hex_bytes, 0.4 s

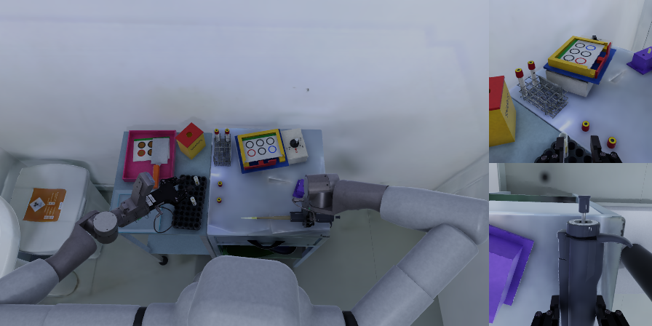R 194 1087 290, -1 100 -2, 1 -2 -100, 38. L -183 1008 371, 76 32 57, 61 -2 -79, 29. Camera 1134, 0 92 40, 100 0 0

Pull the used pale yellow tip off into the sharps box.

7577D774A75F74A92EFFF88F6018E86EF809869947
